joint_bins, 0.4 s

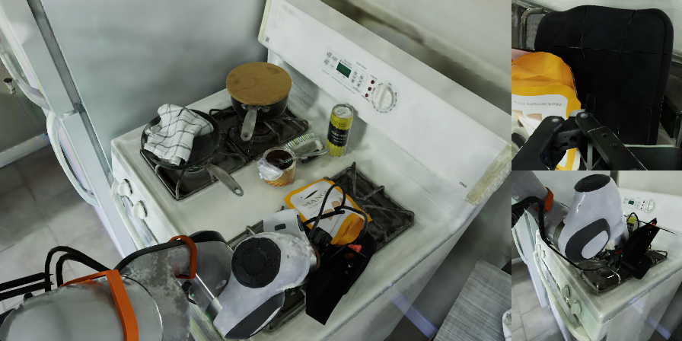R joints 78 -21 -98 -144 -26 178 -102, 571 -126 74, 57 10 -82, -81 -14 -57, 58. Camera 207 -362 863, 42 49 -77, 76 -65 0

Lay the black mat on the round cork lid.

128 128 128 127 128 128 128 176
